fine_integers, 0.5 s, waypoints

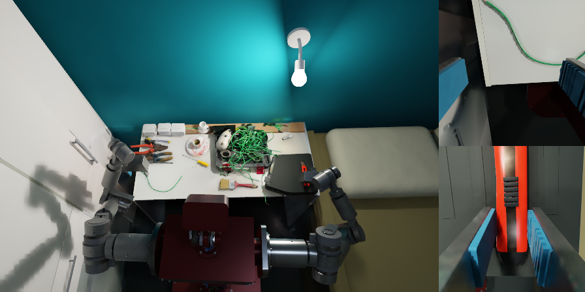R 388 -446 73, 26 7 -96, 1 -100 -7, 24. L 373 381 146, 2 -2 -100, 0 -100 2, 74. Camera -116 -49 1344, 48 3 -88, 4 -100 -2
38839,-44571,7324,-30445,49,-3954,2410,37339,38138,14576,31215,-7,316,7400

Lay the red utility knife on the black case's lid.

38852,-44572,7326,-30526,-53,-3876,3865,37339,38169,14577,31210,-6,306,7400
